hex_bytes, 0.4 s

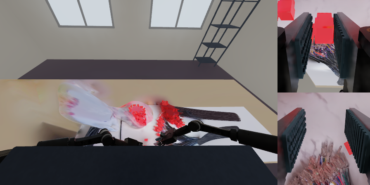R 162 828 229, -51 86 -1, 46 28 84, 35. L 66 822 164, 68 73 1, -3 2 100, 18. Base. Camera 893, 1 72 70, 100 -2 0

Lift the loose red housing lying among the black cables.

8158C47BC6FA6BBAFC9038307AC8247ED9727E1D6E800800800
